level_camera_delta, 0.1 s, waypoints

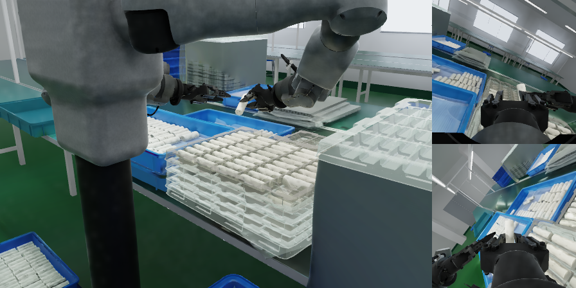R 92 285 1202, -52 34 78, 69 70 16, 24. L 27 270 1219, 81 24 53, 58 -44 -69, 43. Camera 567, 0 33 94, 100 0 0

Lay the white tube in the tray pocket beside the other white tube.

R529501404494487482485 L459487527500500499502
